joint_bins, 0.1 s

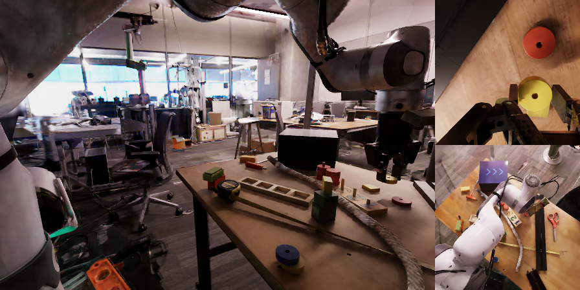R joints -13 50 -1 -70 1 122 -74, 743 -184 52, 3 -1 -100, -86 52 -3, 35. Camera 69 -308 265, 62 75 -22, 77 -64 -3

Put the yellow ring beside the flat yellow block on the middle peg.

132 114 128 106 127 135 131 78
